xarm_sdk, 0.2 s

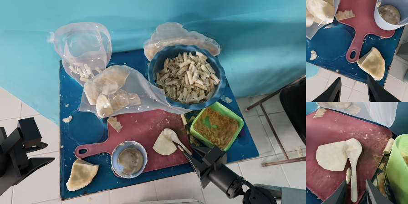R 370 -66 18, 68 58 -44, 65 -76 1, 27. L 357 291 154, 25 -42 -87, -86 -51 -1, 35. Camera 287 66 581, 40 -4 -91, -4 -100 3
right.set_servo_cartesian([369.8, -65.7, 18.1, 179.2, -63.7, 41.3])
right.set_gripper_position(254)
left.set_servo_cartesian([357.2, 291.2, 153.9, -179.6, -29.6, -59.7])
left.set_gripper_position(334)

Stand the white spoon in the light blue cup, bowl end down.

right.set_servo_cartesian([366.8, -66.6, 17.0, 179.4, -63.5, 41.2])
right.set_gripper_position(40)
left.set_servo_cartesian([357.1, 291.1, 153.9, -179.6, -29.6, -59.7])
left.set_gripper_position(343)
